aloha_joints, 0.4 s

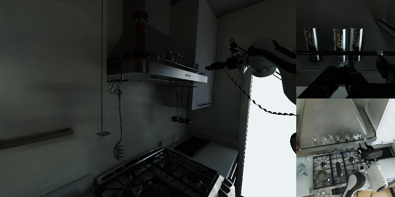R joints -59 -20 23 -75 69 117 132, 541 -58 844, 94 32 -13, 33 -95 0, 43. Camera -15 687 691, 89 -46 -8, -45 -89 3
[-1.027, -0.345, 0.404, -1.309, 1.211, 2.045, 2.307, 0.49]

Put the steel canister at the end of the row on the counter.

[-1.053, -0.243, 0.494, -1.128, 1.096, 2.053, 2.423, 0.50]
